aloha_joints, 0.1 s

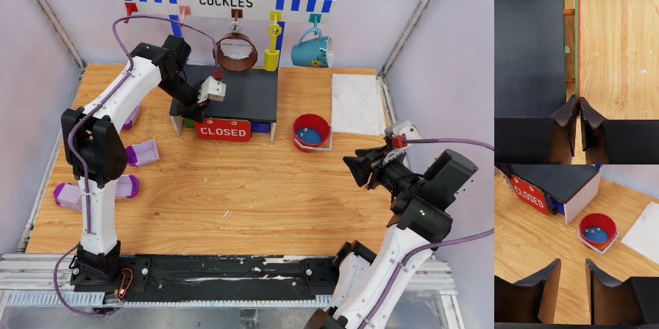R joints -39 37 46 -43 -66 -33, 218 -290 262, 83 51 -23, 52 -85 2, 29. L joints -20 126 120 -72 34 70, 411 83 132, -5 -59 -81, -100 7 0, 5. Camera -112 -39 855, 46 -1 -89, 0 -100 2
[-0.352, 2.198, 2.087, -1.249, 0.600, 1.229, 0.06, -0.674, 0.646, 0.808, -0.755, -1.146, -0.575, 0.35]

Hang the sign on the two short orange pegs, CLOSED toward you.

[-0.348, 2.219, 2.115, -1.263, 0.598, 1.234, 0.00, -0.674, 0.646, 0.808, -0.755, -1.146, -0.575, 0.35]
